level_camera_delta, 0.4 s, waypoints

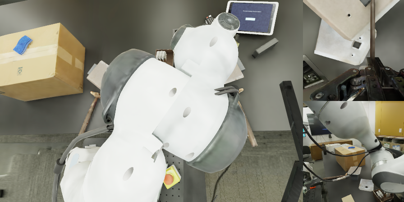R 88 789 417, -19 98 11, -47 1 -88, 10. Camera 954, -19 94 28, 98 20 0

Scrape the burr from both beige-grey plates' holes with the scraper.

R497499502500502503490
